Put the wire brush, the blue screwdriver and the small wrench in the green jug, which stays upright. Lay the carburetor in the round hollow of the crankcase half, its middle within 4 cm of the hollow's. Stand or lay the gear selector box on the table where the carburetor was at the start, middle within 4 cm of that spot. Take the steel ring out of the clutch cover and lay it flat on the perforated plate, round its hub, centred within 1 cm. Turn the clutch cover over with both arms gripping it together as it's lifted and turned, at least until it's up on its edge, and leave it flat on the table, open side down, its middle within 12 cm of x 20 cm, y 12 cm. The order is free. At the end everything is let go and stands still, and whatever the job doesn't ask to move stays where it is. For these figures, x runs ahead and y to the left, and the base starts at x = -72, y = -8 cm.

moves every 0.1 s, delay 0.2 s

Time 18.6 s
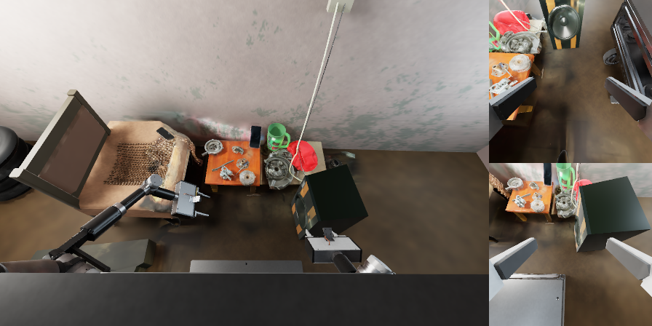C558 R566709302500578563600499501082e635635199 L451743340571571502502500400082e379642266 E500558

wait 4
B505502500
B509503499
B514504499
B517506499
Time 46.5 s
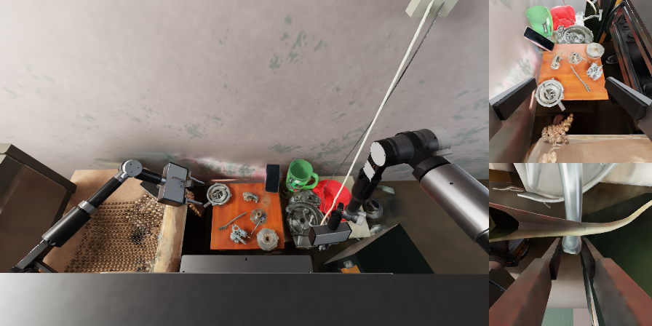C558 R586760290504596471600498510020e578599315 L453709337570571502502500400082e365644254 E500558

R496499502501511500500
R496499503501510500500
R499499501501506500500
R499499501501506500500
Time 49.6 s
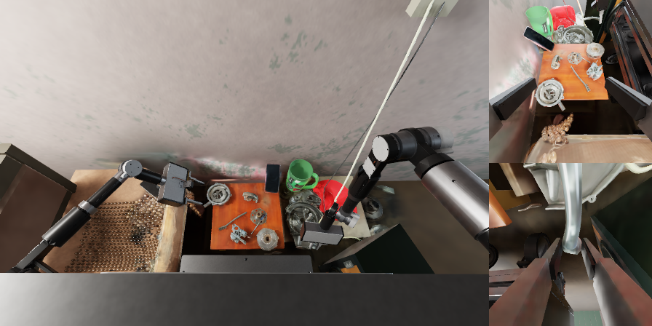C558 R575758290499596472599498490020e577596315 L453709337570571502502500400082e365644254 E500558

R496498499499493500500
R495498499499493500500
R496499499500493500500
R497499498499495500500
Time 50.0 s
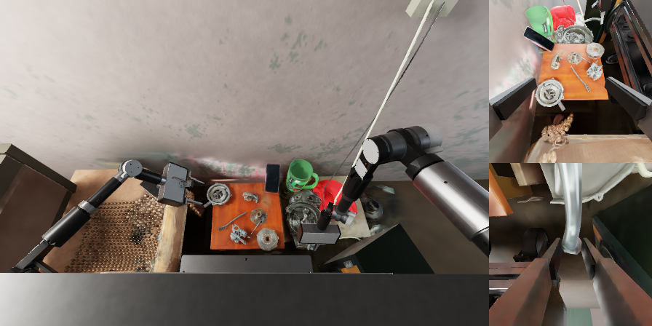C558 R572757290501596471600499500020e571596314 L453709337570571502502500400082e365644254 E500558

R497498499499496500500
R496498499499495500500e497498499
R496498498499494500500e497499499
R496499500500494500500
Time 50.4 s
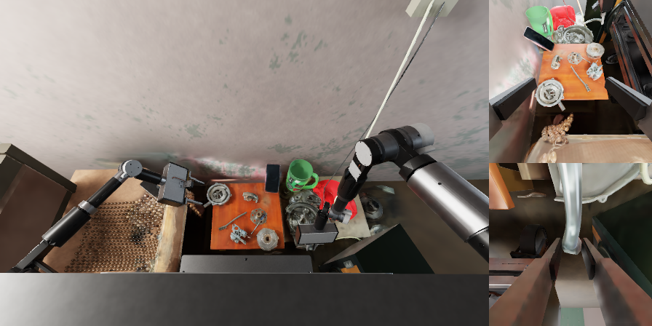C558 R571757289504595470600498508020e567596313 L453709337570571502502500400082e365644254 E500558

R496499499499494500500
R497499499499496500500
R497499500500496500500
R497498498500495500500e498498500
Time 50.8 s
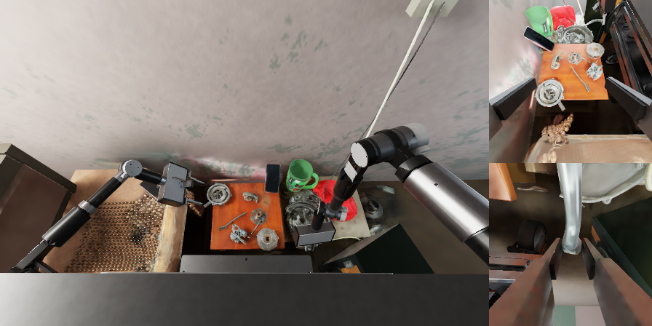C558 R569757289506595469599499515020e564595312 L453709337570571502502500400082e365644254 E500558

R496498498499494500500e497499499
R496499499499496500500
hold
hold
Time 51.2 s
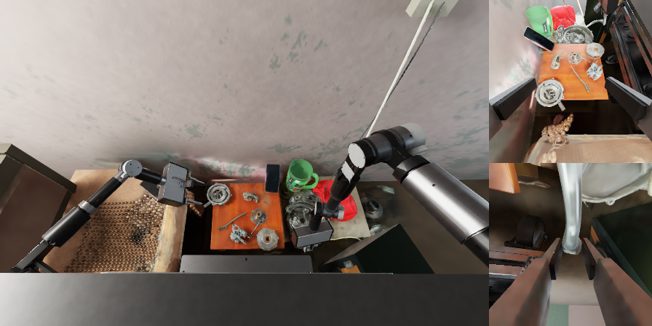C558 R568756288508595469598499522020e563595312 L453709337570571502502500400082e365644254 E500558

hold
hold
R500500501e501500500
R498502505e501502499
R495505511500501501500e502505498
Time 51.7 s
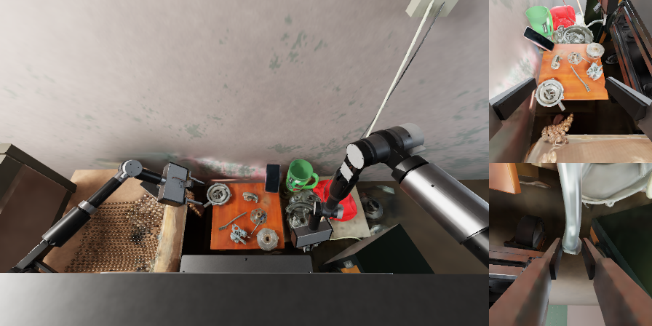C558 R568756289508595469597499523020e562596311 L453709337570571502502500400082e365644254 E500558

R493508516500501502500e502509497
R492510520500501502500e503512495
R491512523500500502500e504514494
R490512526500500503500e504516493
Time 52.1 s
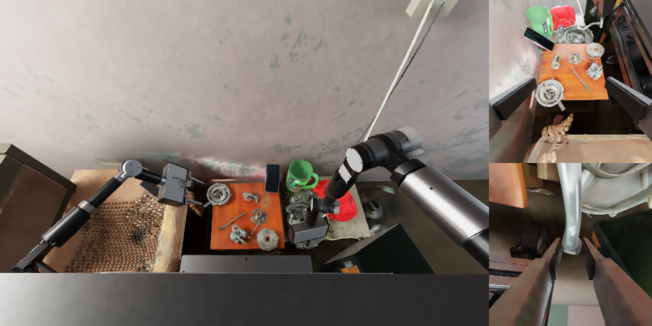C558 R564759295505595469598501521020e563599310 L453709337570571502502500400082e365644254 E500558

R490511528e505518491
R489509529500500502500e505519490
R488507529500500502500e505521489
R488504529499499502500e506522487
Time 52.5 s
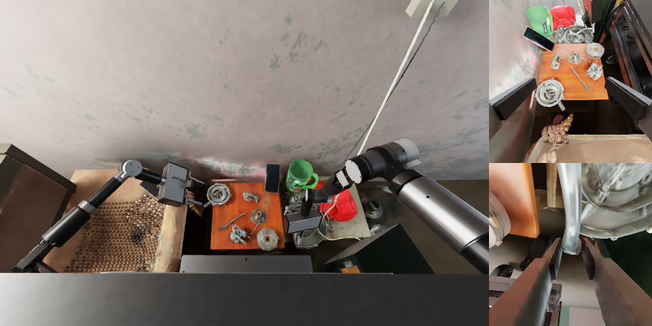C558 R559764306502595468598505521020e565607306 L453709337570571502502500400082e365644254 E500558

R488502527e507523486
R489499525500498501500e506523485
R489496521499498500500e506522484
R489492518499498499500e507523482
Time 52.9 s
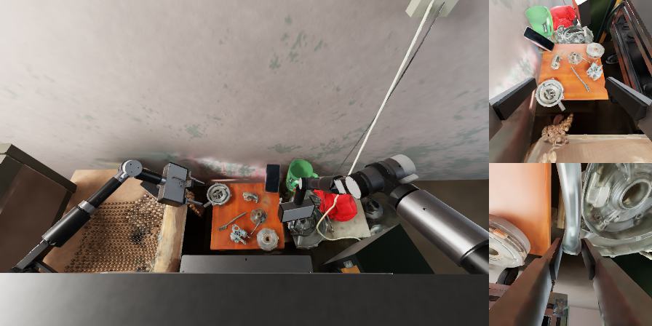C558 R554764318500594467597508523020e567616300 L453709337570571502502500400082e365644254 E500558

R489490514499497499500e506520483
R489487511499497499500e507521481
R491485507500496498500e506518483
R489482505499497499500e505518482
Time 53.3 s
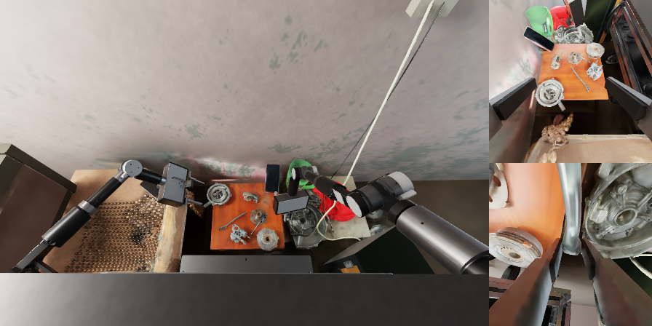C558 R549759324503594465596507527020e570625293 L453709337570571502502500400082e365644254 E500558

R491482501499496498500e505518482
R497480499500495495500e507518481
R493480496500497497500e505517479
R493482494500499499500e504516480
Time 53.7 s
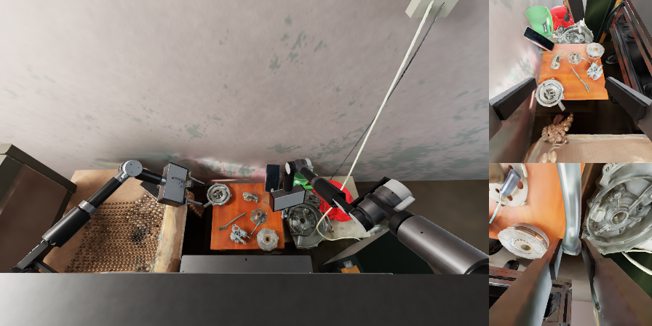C558 R545751325508593464595504532020e572632286 L453709337570571502502500400082e366644254 E500558

R493483494500498498500e504513483
R495486493e504510487
R497488495501499498500e504509489
R498491496e503507492
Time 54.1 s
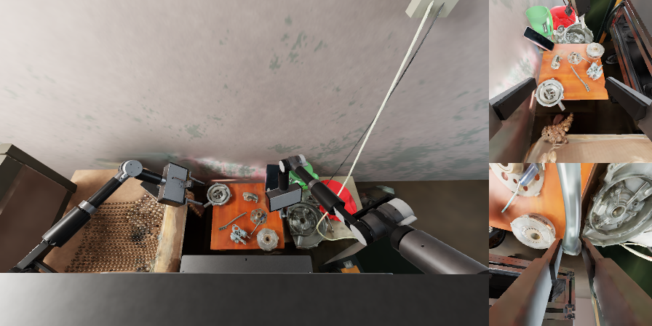C558 R541744322511592464594502535020e573636280 L453709337570571501502500400082e366644254 E500558

R500495497e502504496
R501498499e501502499
hold
hold
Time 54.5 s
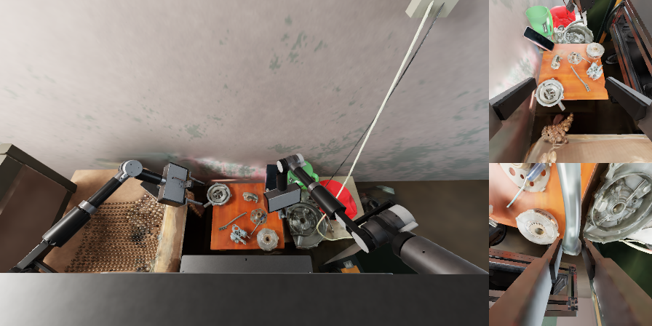C558 R541742321512593464594501535020e574638277 L453709337570571501502500400082e366644254 E500558

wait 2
R500502500
R501504500
R500504500
R500504500
R500504500
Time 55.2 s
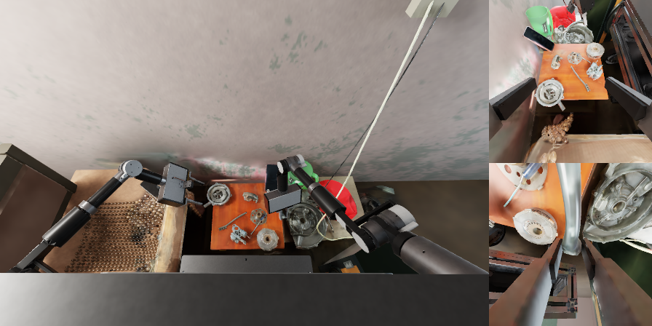C558 R542743321513592464594500534020e574638278 L453709337570571502502500400082e366644254 E500558

R500504500
R500503500
R500504500
R500504500
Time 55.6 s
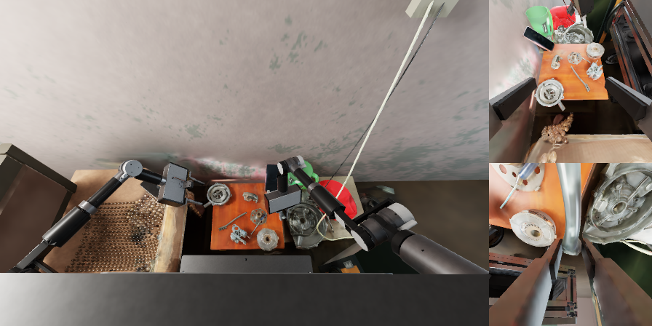C558 R542745321513592464594500534020e574637278 L453709337570571502502500400082e366644254 E500558

R500504500
R500504500
R500504500
R500504500
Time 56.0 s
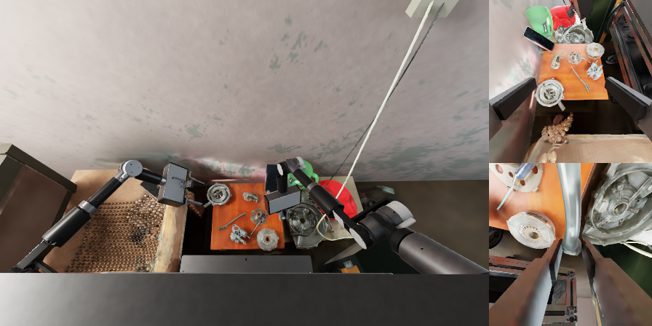C558 R542747321513592464594500534020e573637279 L453709337570571502502500400082e366644254 E500558

R500504500
R500503500
R500502500
R500503501
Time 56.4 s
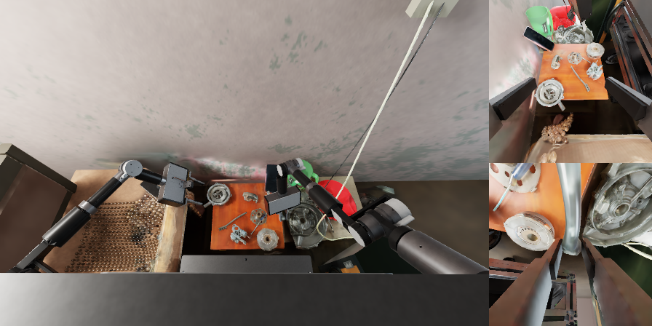C558 R542749321513592464594500534020e572635281 L453709337570571502502500400082e366644254 E500558

R500504501
R500503500
R500503500
R500504500
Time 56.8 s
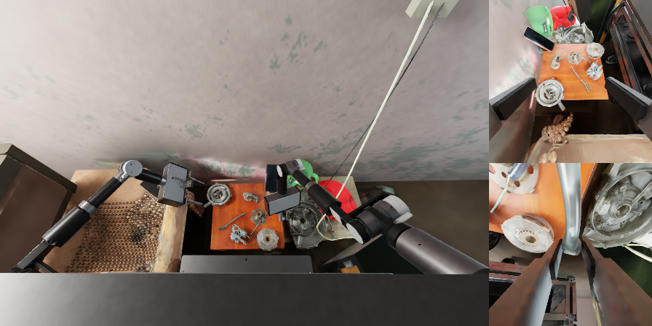C558 R542751321513592464594500534020e570634282 L453709337570571502502500400082e366644254 E500558

R500504500
R500504500
R499503501
R499503501
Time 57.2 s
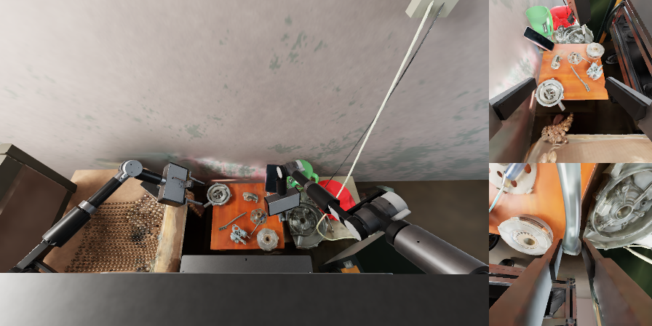C558 R543753321513592464594500534020e568632284 L453709337570571502502500400082e366644254 E500558

R500504500
R500504500
R500503500e484482513
R499502501e489491508
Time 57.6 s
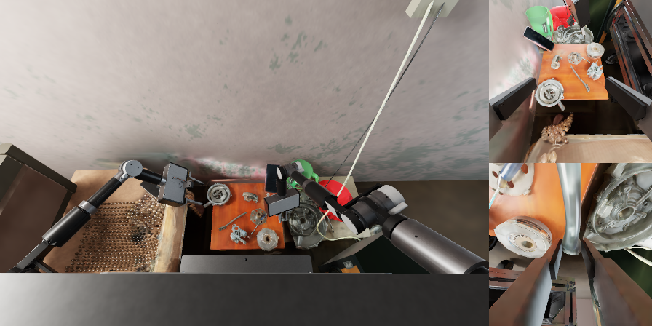C558 R543755321513592464594500534020e566629287 L453709337570571502502500400082e366644254 E500558

R495502499e493500501
R500504501e495507498
R503506502
R501505500
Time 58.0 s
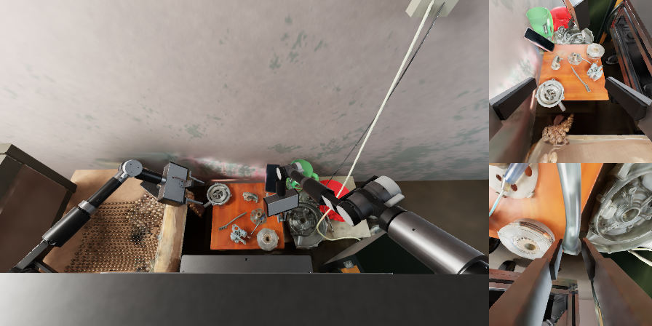C558 R542756321512593464594500534020e562625290 L453708337571571502502501400082e366645254 E500558

R500506501
R501505500
R500504500
R500504500 L500498500
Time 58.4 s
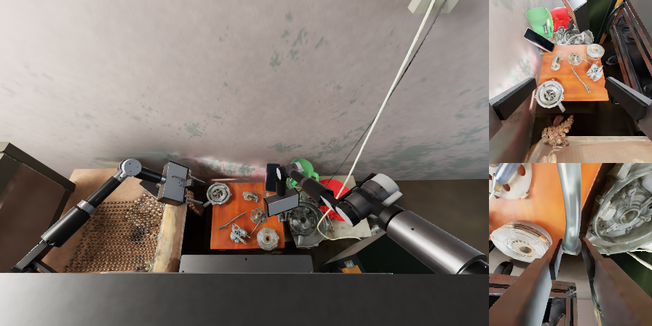C558 R542756324513593464594500535020e562625293 L453707338571571503503501400082e366644254 E500558

R500505500
R500506500
R500505500e499510498
R500506500
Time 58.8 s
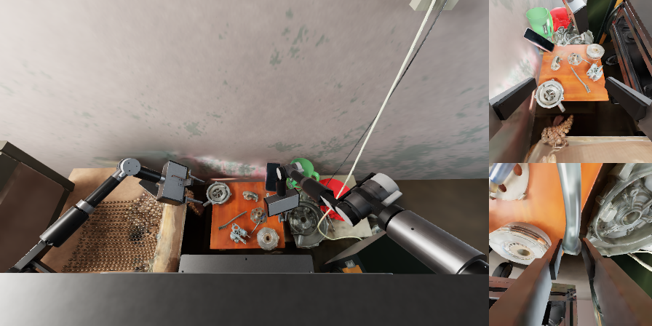C558 R542756324513593464594500535020e562625293 L453705338571571503503500400082e365644254 E500558

R502505501
R500506500
R500505500
R500506500
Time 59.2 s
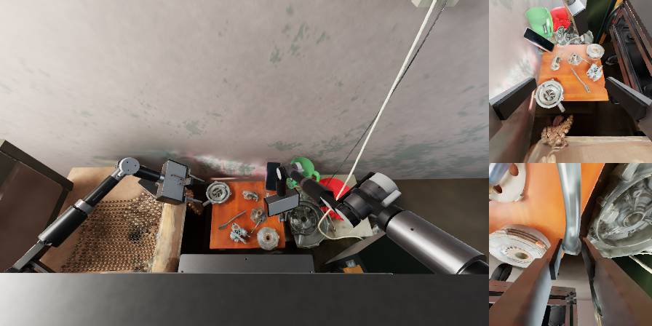C558 R538749321512592464595500532020e557619289 L450696338571571500500500400082e359637257 E500558

R500505501
R500505501
R500505500e499510498
R500506500
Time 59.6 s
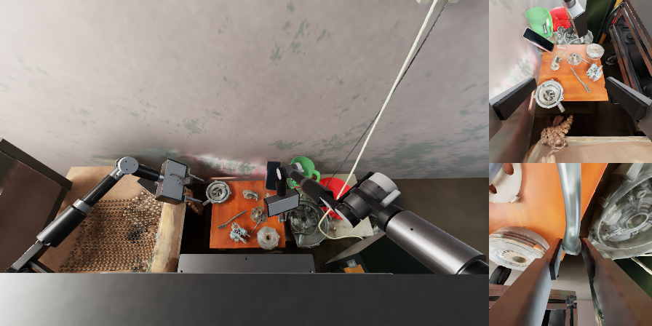C559 R541754324513593464594500534020e560623292 L453699339571571501502500400082e363641256 E500558

R501506500 L501498499
R500506501
R500505500
R500506500
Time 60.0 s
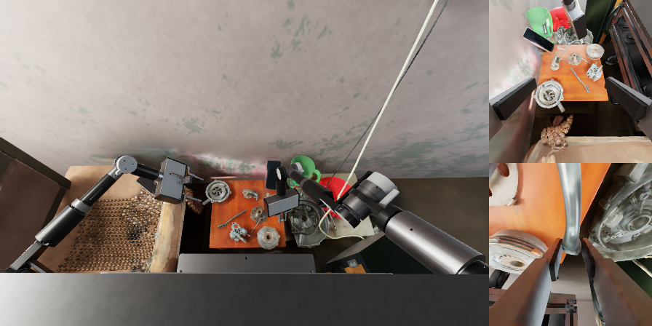C559 R546754325512593464594500533020e565623293 L458697341571571501501500400082e367641259 E500558

R500505500
R500504500
R500504500
R500505500
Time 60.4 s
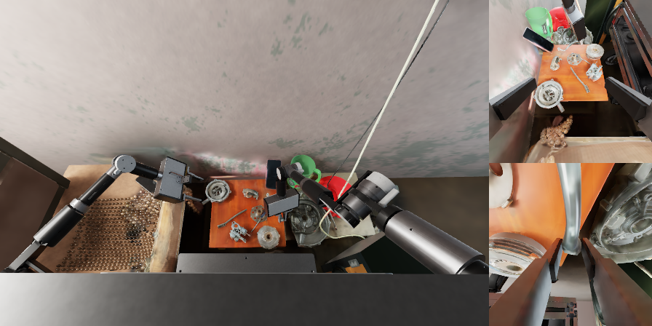C559 R546754325512593464594500533020e565623293 L458695341571571501501500400082e367641260 E500558

R500506500
R500505500
R500506501
R500505500e499510499
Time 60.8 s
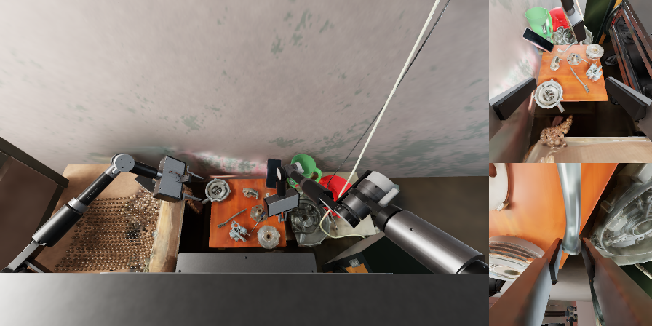C559 R543758323513593464594500534020e562627291 L455697338571571501501500400082e363645257 E500558

R500504500
R501503501
R500505500
R500505500
